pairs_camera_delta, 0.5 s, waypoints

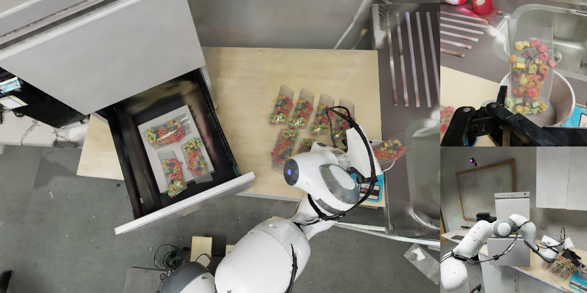R 488 31 762, 90 -10 43, 22 94 -25, 88. Camera 952, -11 -24 -96

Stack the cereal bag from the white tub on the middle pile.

position x=+13 y=-10 z=+0 rotation rx=-0.1 ry=+1.7 rz=-0.5 grip=-1
